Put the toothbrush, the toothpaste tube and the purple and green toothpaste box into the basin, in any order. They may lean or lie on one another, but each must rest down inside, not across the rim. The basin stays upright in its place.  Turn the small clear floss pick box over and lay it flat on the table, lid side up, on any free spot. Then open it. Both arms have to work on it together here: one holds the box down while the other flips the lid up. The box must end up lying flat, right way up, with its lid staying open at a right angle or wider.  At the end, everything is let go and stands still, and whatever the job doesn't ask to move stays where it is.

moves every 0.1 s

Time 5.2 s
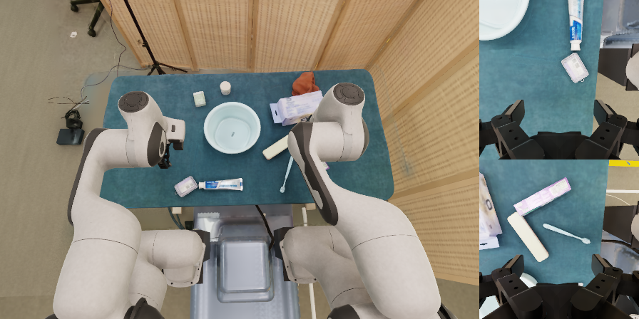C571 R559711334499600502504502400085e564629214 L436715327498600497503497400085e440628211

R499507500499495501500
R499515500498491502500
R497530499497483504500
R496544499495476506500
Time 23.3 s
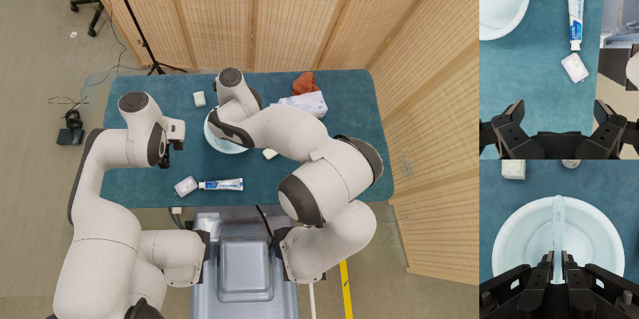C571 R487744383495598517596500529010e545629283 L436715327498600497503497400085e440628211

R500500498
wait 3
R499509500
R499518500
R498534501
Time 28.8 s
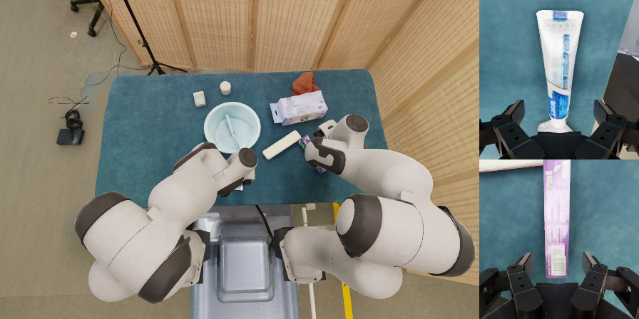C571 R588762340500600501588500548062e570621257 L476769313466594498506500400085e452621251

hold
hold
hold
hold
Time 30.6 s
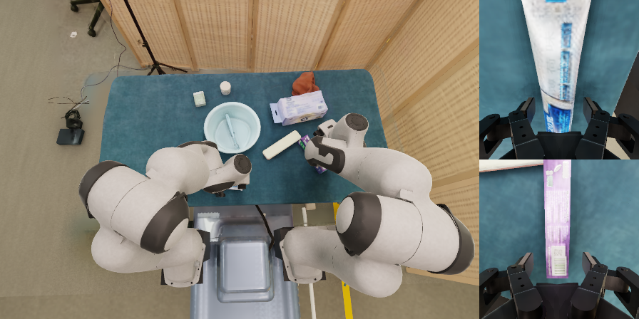C571 R588763340500600499588500548062e570621257 L471781313465594499504501400060e449624269

L500506502499499499460
L500504501499499499460
L500503501499499499460
L500503501499499499460
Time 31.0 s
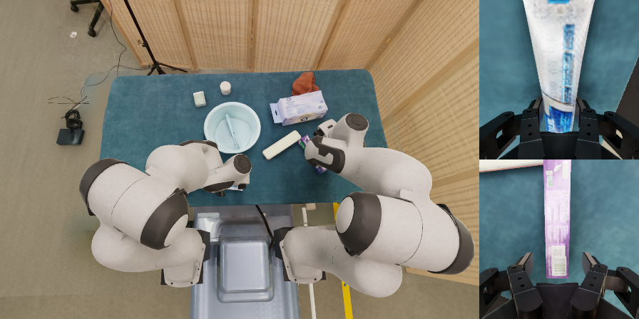C571 R588763340500600499588500548062e570621257 L471781313465594499504501400036e449624270

L500503501499499499462
L499503500499499499466
L503492501500498499466
L507480501500497499466
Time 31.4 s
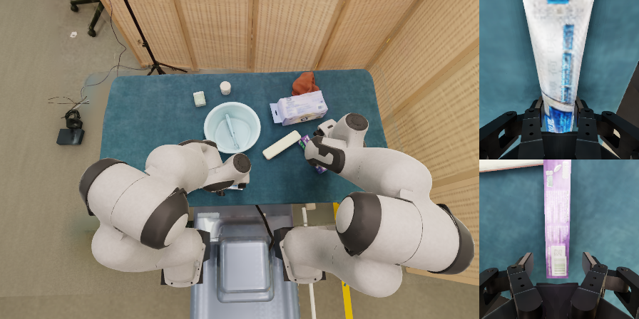C571 R588763340500600499588500548062e570621257 L472781313466594498506500400034e449624269

L509463507502488497490
L509447515506481497490
L505430524511472497490
L503420527513465497490
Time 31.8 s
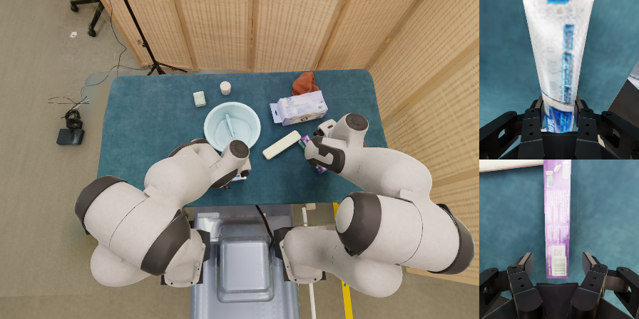C571 R588763340500600499588500548062e570621257 L475771318473596493532502405034e450622258

L503420531514461496490
L504425533514458495490
L507438537514455494490
L510450541512453493490
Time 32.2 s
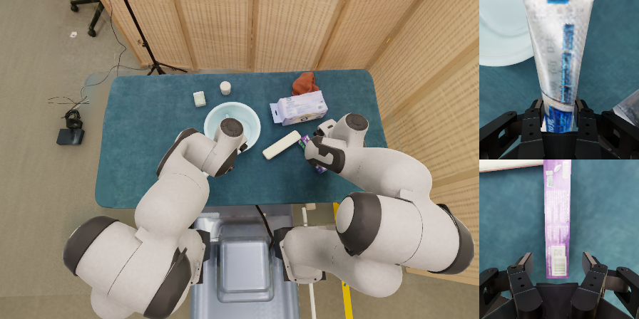C571 R588763340500600499588500548062e570621257 L476751331481598498569512429034e451621243

L512466548511452492490
L514477554510452491490
L518489560509453490490
L524499565509454489490
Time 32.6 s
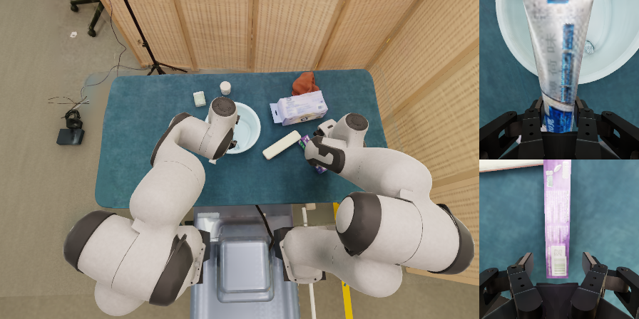C571 R588763340500600499588500548062e570621257 L477743348488599505595513473034e451621248

L525505564509458490490
L526508562508461490490
L524507553506468491490
L523505546505473492490
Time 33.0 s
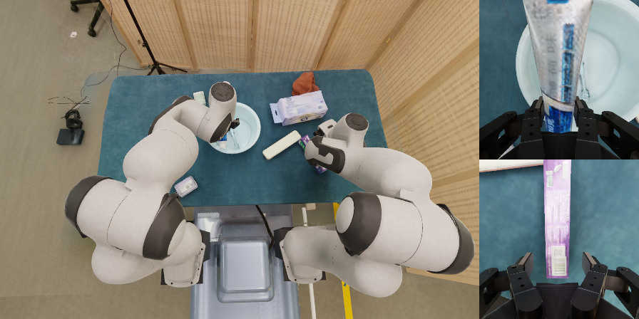C571 R588763340500600499588500548062e570621257 L480745366493599510599506513034e447623265

L520502534504480494490
L517500526504485495490
L514498515502491497490
L510496508502495498490
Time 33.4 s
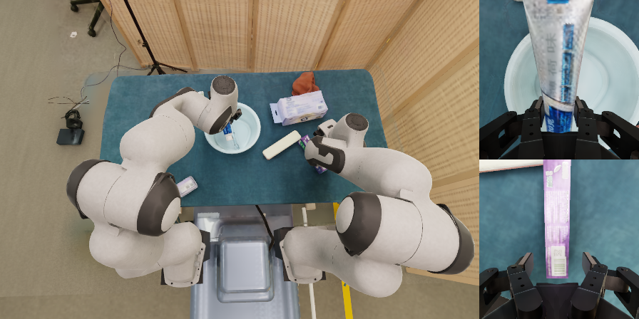C571 R588763340500600500588500548062e570621257 L483747373496599512596501529034e443625273

L507495504
L506494502
L505494501
L505495501
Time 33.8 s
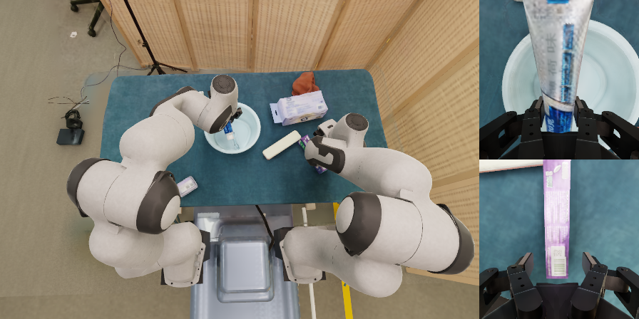C571 R588763340500600500588500548062e570621257 L484746374496599513595500530034e443625274

L505495500
L505496499
L504497498
L503498497
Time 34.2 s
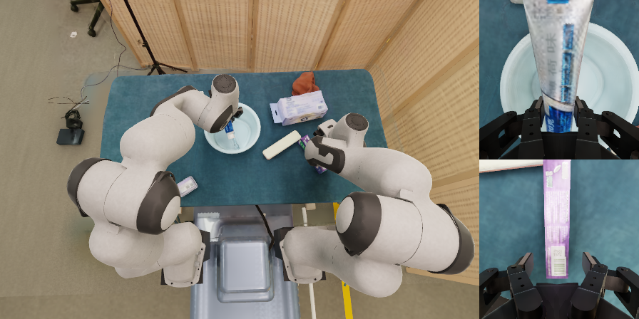C571 R588763340500600500588500548062e570621257 L485746374496599513595499530034e443625274

L501498498
L499498498
L498498499
L498499499
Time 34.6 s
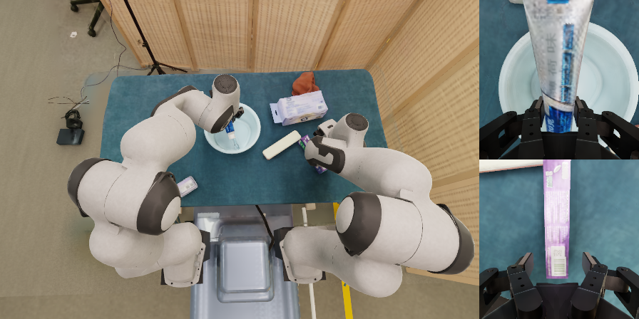C571 R588763340500600500588500548062e570621257 L485745374496599514596499530034e443625274

L498499498
L498500498
L498500498
L498501498
L498501498
L498501498
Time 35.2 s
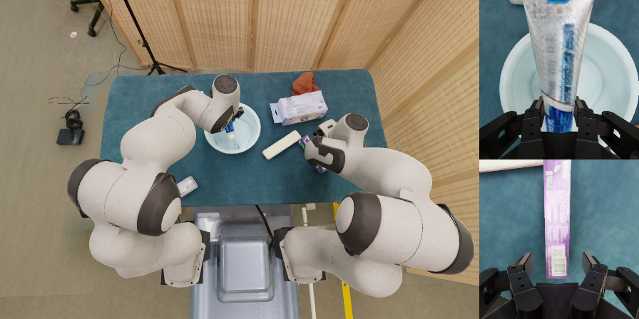C571 R588763340500600500588500548062e570621257 L485745374496599514596500530034e443625273

L499501499
hold
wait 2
R498504504 L499509500
R495508509 L499518500
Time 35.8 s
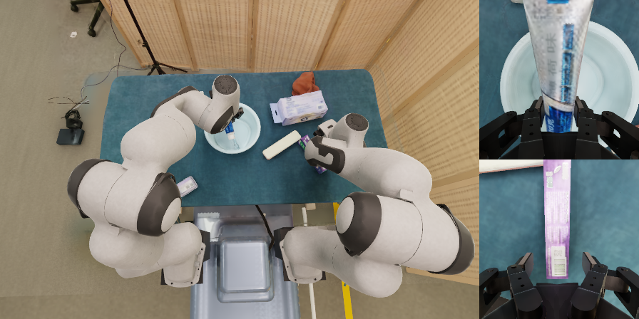C571 R588762341500600500588500548062e570621258 L485746374495599513595500530034e443625274

R491518518 L500533501
R488528525499501499500 L502546503
R490533525 L506556504
R493535524497500498500 L508561504499501497490
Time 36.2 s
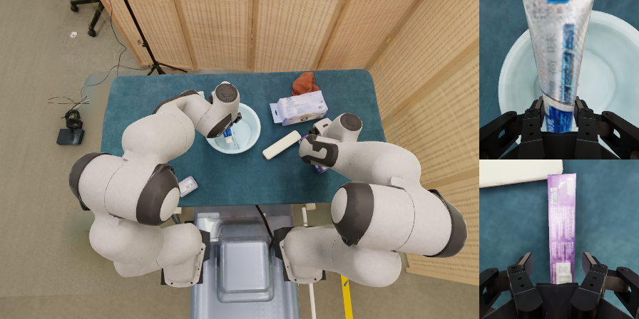C571 R583767345498600502589501546062e569621264 L482755373493599514595503530034e442627279

R498530518497500498500 L509557505498501496490
R502525513498499498500 L510550505499501497490
R503519510 L510538506499501497490
R503514508 L510528508
